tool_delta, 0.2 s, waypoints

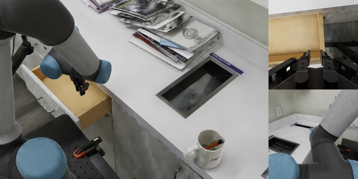R -218 991 894, 2 100 0, 62 -1 -79, 23. Camera 1020, 0 74 67, 100 0 0

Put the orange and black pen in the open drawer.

R538551454498504511501
